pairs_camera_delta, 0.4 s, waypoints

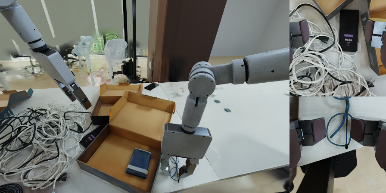R 134 346 570, -3 84 54, 98 12 -14, 40. L -328 30 640, 12 69 71, 81 34 -47, 102. Base. Camera 609, 3 -84 -54

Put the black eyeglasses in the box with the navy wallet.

R: position x=+0 y=-89 z=-54 rotation rx=+0.1 ry=+0.1 rz=+0.4 grip=-1 | L: position x=+0 y=+0 z=+0 | base forward=+0 left=+0 turn_left=+0.0
